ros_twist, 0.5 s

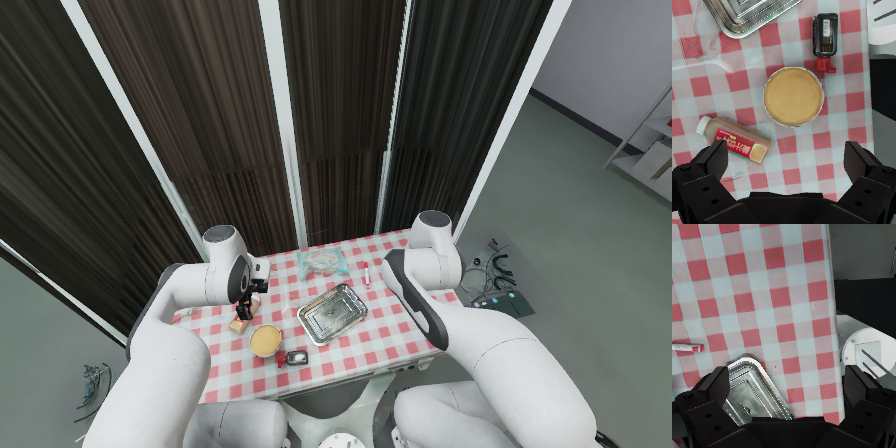R 328 -237 308, 0 1 -100, -100 -2 0, 85. L 329 252 294, -2 0 -100, -100 1 2, 85. Camera -117 9 1115, 68 -4 -73, -7 -100 -1

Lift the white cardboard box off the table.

right_twist: {linear: {x: 0.101, y: 0.203, z: -0.010}, angular: {x: 0.28, y: -0.03, z: -0.09}}
right_gripper: {position: 0.085}
left_twist: {linear: {x: 0.194, y: 0.146, z: -0.103}, angular: {x: -0.28, y: -0.17, z: 0.64}}
left_gripper: {position: 0.085}
